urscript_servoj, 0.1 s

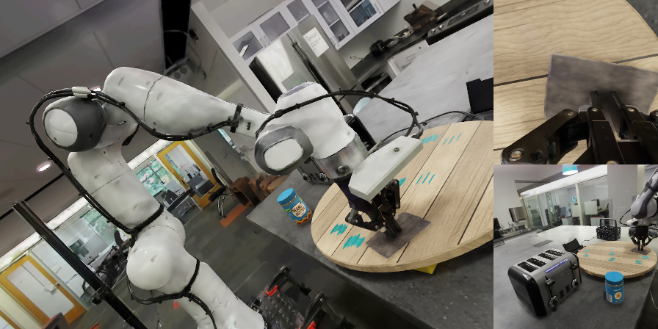R joints -13 5 -22 -143 6 146 -125, 383 -266 71, 0 3 -100, -99 10 1, 15. Camera 112 -680 432, 27 95 -15, 72 -30 -62
servoj([-0.2325, 0.0810, -0.3781, -2.4887, 0.1033, 2.5464, -2.1887])
rq_move(211)

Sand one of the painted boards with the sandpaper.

servoj([-0.2353, 0.1055, -0.3722, -2.4644, 0.1338, 2.5216, -2.2100])
rq_move(213)
